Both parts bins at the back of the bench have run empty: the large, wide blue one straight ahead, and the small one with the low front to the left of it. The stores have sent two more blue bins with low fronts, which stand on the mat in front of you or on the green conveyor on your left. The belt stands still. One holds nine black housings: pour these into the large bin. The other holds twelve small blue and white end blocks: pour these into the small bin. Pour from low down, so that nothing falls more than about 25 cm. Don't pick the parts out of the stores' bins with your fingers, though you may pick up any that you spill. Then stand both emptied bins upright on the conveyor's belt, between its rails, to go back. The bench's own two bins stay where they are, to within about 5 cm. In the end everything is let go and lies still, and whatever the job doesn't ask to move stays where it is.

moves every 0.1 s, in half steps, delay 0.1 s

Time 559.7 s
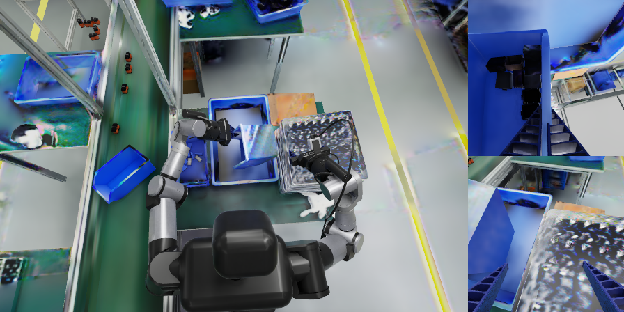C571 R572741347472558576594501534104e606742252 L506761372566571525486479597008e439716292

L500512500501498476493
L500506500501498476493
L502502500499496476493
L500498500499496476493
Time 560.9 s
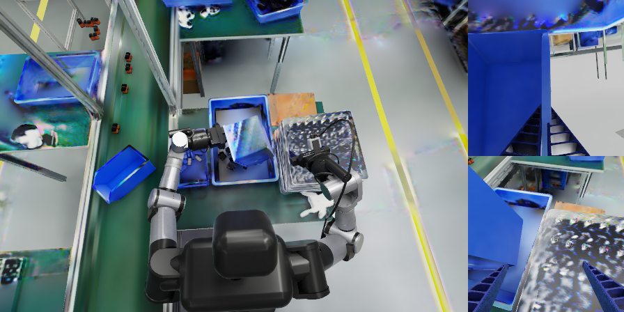C571 R572741347472558576594501534104e606742252 L506756372590527533469487594008e434733284

L500484498501498488493
L500492498501500492493
L502496496
L502500496
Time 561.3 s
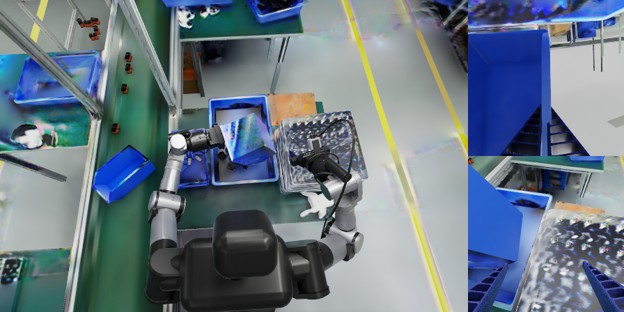C571 R572741347472558576594501534104e606742252 L506754372591521535467488593008e434735283

hold
L502498498
L502498498
hold
hold
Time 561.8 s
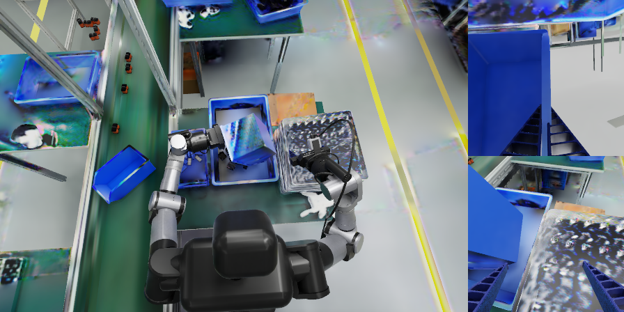C571 R572741347472558576594501534104e606742252 L506754372591520535467489594008e434735283

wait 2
L492496499500500502493e492500497
L470486499499502506493e476492499
L438476497500502514493e454480501
L408464494500504520493e434468498
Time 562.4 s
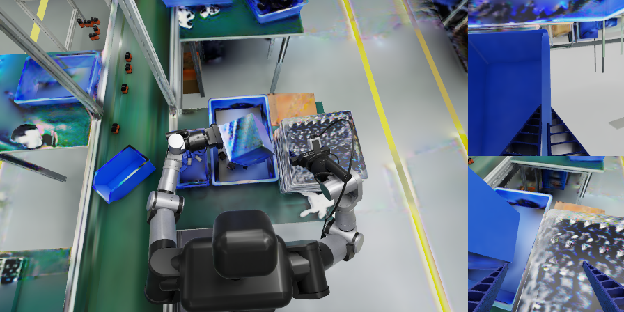C571 R572741347472558576594501534104e606742252 L502752371591523534468489594008e430734282

L387458483499506528493e422454495
L370456475494502534493e411442490
L357452464490500539493e406432479
L351456449485498543493e409424471
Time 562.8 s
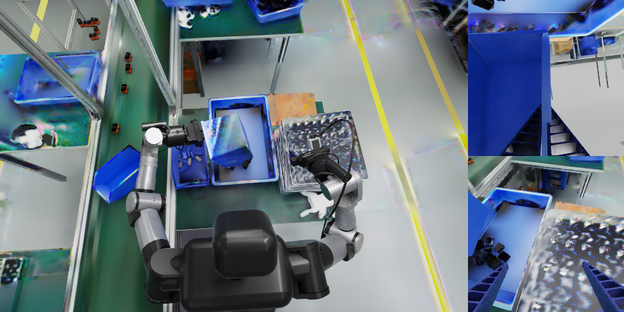C571 R572741347472558576594501534104e606742252 L478743367586542530472487595008e414724281

L344458440483492546493e412418462
L343464432480488548493e417418452
L348468424479484546493e428418445
L358470421479480544493e440424443
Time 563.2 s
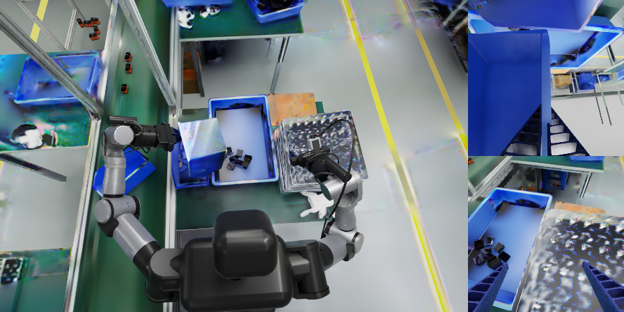C571 R572741347472558576594501534104e606742252 L446735354566570527470492595008e397708273

L374472423480480538493e452434444
L395476434484480532493e465446450
L419484449487482525493e474460459
L451492468492490515493e487476474
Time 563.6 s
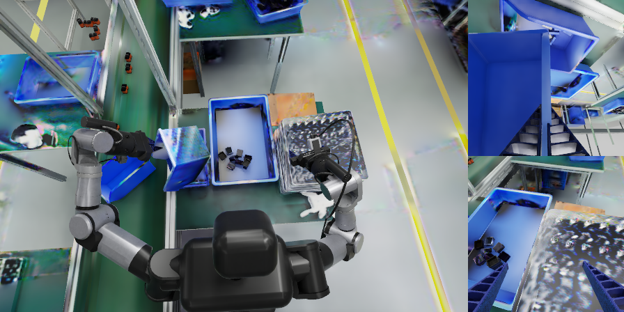C571 R572741347472558576594501534104e606742252 L423730339543587523458496591008e388695263

L477498487497496508493e495490489
L492500497
L494502501
L492502501
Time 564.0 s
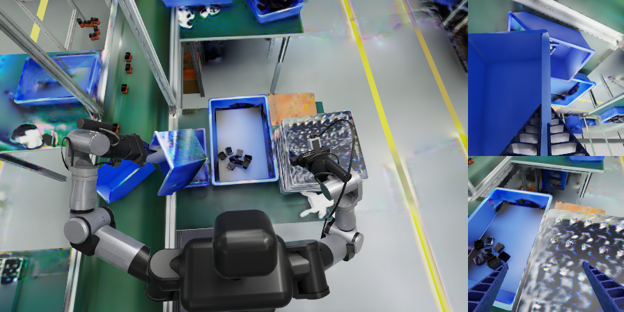C571 R572741347472558576594501534104e606742252 L419729336539590522456497590008e387693260

L492500501
L492500501
L496502502
hold
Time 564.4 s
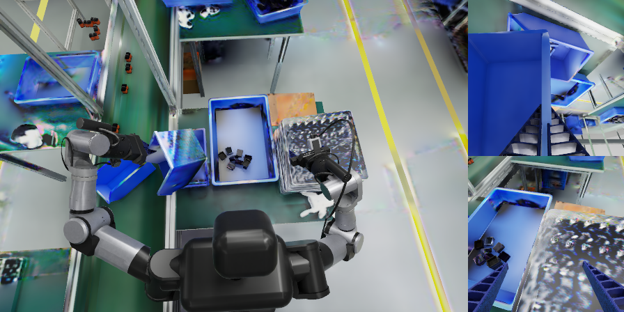C571 R572741347472558576594501534104e606742252 L419729336538590522456496590008e387693260

L478524496495494506493e498502496
L428584476479484522493e491510489
L364654438461472542493e486518478
L312694386445466558493e482522468
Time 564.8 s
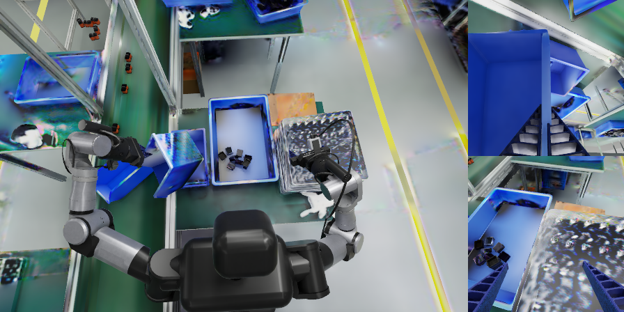C571 R572741347472558576594501534104e606742252 L408740333526595517449499586008e386694258

L283690336438466567493e478522459
L281656302436472569493e481520458
L304608294441480562493e482516460
L347562322450488549493e488510466
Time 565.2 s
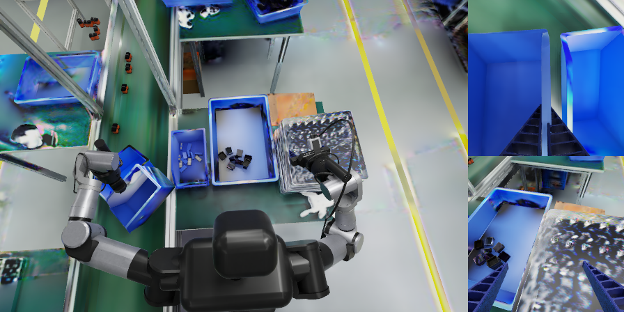C571 R572741347472558576594501534104e606742252 L365774300480595477430503571008e382698251

L409528383466494530493e492506479
L467510450486498513493e497504492
L493502487
L498498496
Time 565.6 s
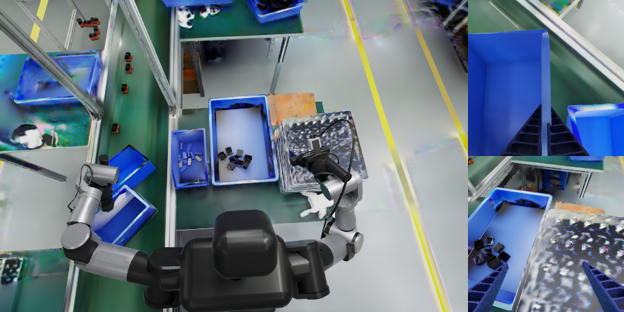C571 R572741347472558576594501534104e606742252 L349780281465584459426502568008e380699247

L496498498
L496500496
L496500496
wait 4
L498506496498500502493
L497514494
L497524492498502504493
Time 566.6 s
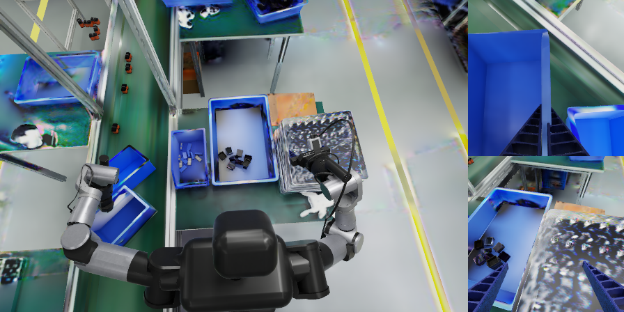C571 R572741347472558576594501534104e606742252 L348781280464583459427502568008e380700247

L495528491
L499528494500502504493
L499528494
L500528498
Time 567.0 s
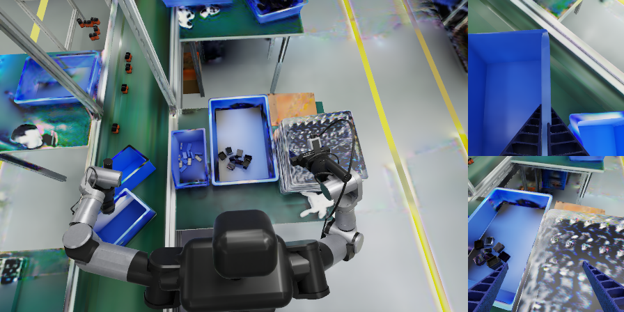C571 R572741347472558576594501534104e606742252 L347786278461582458427500568008e380701247

L502526498
L502518502e503500510
L500512500e503496510
L500504502500500502523
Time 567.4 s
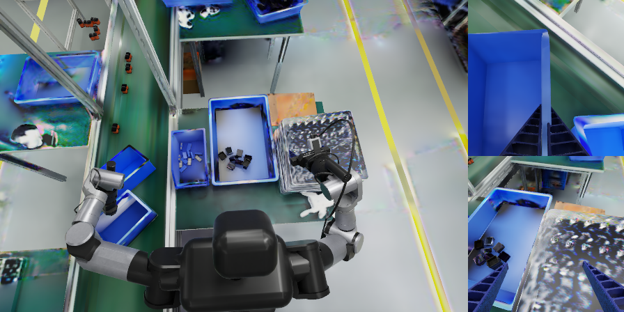C571 R572741347472558576594501534104e606742252 L347790278461582458428501569008e380703247

L500502502500500502523
L502502502500500500517
L504504502
L504504502
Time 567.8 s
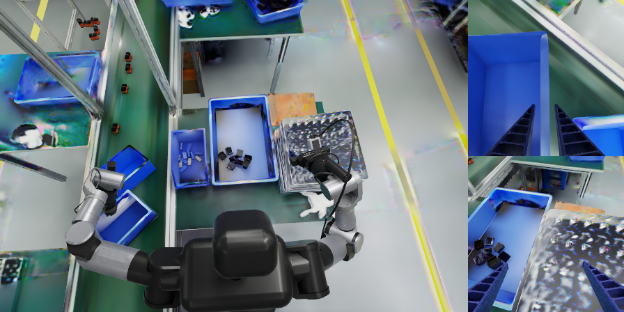C571 R572741347472558576594501534104e606742252 L346790278460581458427500569029e381702248

L504504502
L502502502
L502494502500500500515
L502484502500500500515
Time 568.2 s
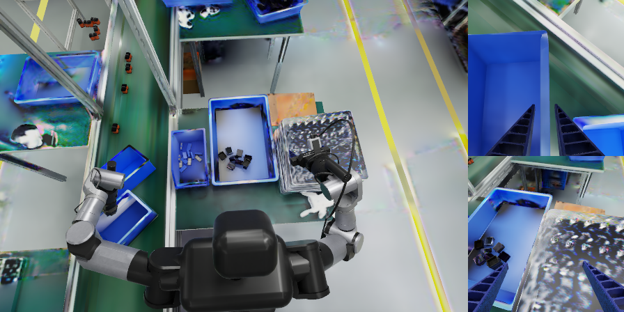C571 R572741347472558576594501534104e606742252 L347790278460581458427500569032e381702248

L502476500500500500509
L500472502
L500472502
L500470502
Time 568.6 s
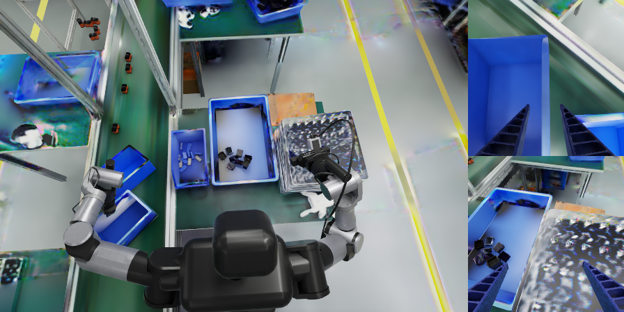C571 R572741347472558576594501534104e606742252 L347786278460581457427500569044e380700247

L500470502
L500470502
L500470500
L500470502
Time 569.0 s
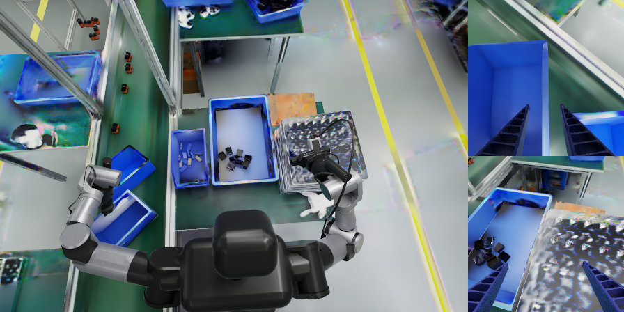C571 R572741347472558576594501534104e606742252 L347780278460581457427500568044e380697246

L502472502
L502472502e500474498
L500472502e502472498
L498472502
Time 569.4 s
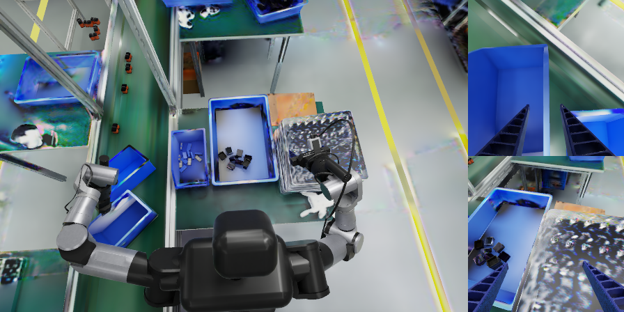C571 R572741347472558576594501534104e606742252 L347774278461581457427500568044e380694246

L500484500
L500494498
hold
hold
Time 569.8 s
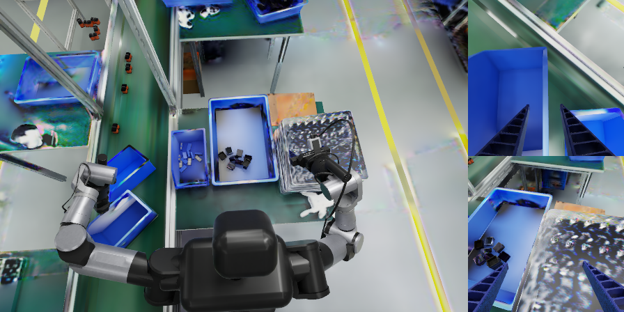C571 R572741347472558576594501534104e606742252 L347772278460581458427500569044e380691245

hold
hold
hold
hold
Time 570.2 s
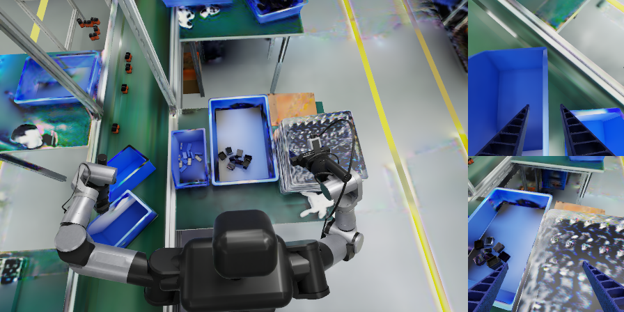C571 R572741347472558576594501534104e606742252 L347772278460581458427500569044e380691245

hold
hold
hold
hold
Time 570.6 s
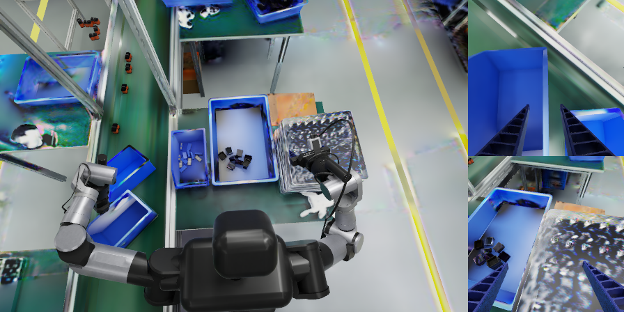C571 R572741347472558576594501534104e606742252 L347772278460581458427500569044e380691245

hold
hold
hold
hold
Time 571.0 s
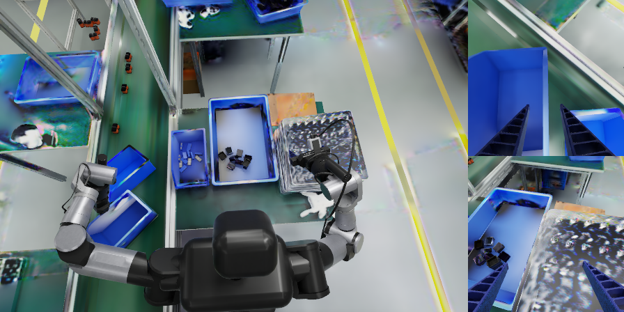C571 R572741347472558576594501534104e606742252 L347772278460581458427500569044e380691245

done
